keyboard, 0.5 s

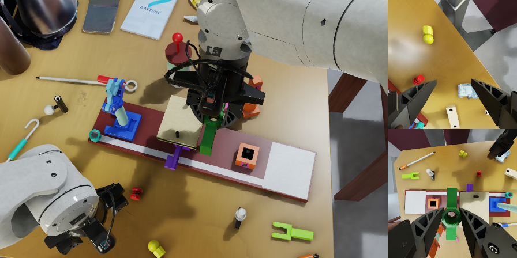R 36 668 318, -7 97 -25, -96 0 28, 32. L -182 779 149, 0 100 1, -76 0 -65, 84. Camera 834, 0 91 41, 100 0 0

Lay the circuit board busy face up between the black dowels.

R> x32 L> a5 w40
